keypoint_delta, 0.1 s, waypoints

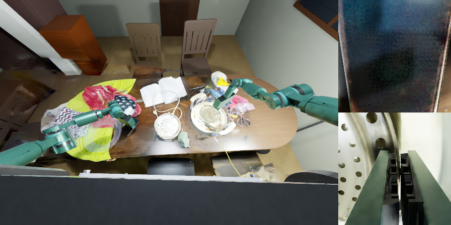R 400 830 505, 1 100 0, 86 0 51, 4. L -333 850 365, 0 100 0, 87 0 -49, 79. Base. Camera 889, -1 87 49, 100 1 0

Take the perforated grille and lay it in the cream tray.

R502502498504500502496500498 L499501499504500498497500503 B500500500
